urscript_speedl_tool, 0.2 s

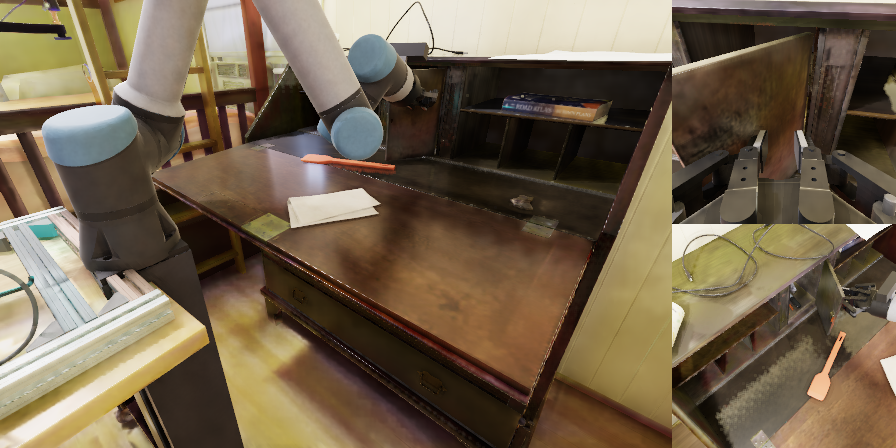R 199 127 846, 50 38 78, 84 -1 -53, 25. Camera 272, -1 48 88, 100 1 0

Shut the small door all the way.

speedl(in_tool([0.012, -0.037, 0.024, -0.12, 0.00, 0.05]), a=5)
rq_move(180)
